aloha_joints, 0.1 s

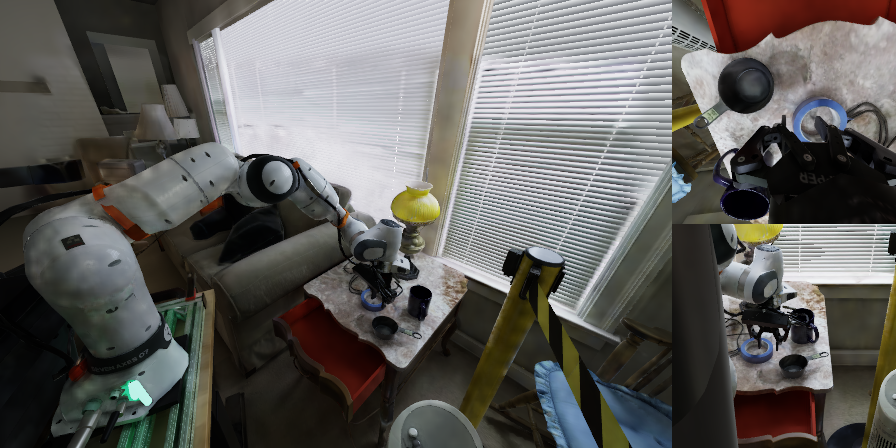R joints 27 70 -22 -77 33 138 -18, 681 117 50, -4 0 -100, -18 98 1, 55. Camera 254 -460 744, 35 82 -45, 92 -39 0
[0.479, 1.221, -0.384, -1.339, 0.584, 2.410, -0.320, 0.62]

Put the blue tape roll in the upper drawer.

[0.466, 1.297, -0.380, -1.256, 0.590, 2.440, -0.297, 0.62]
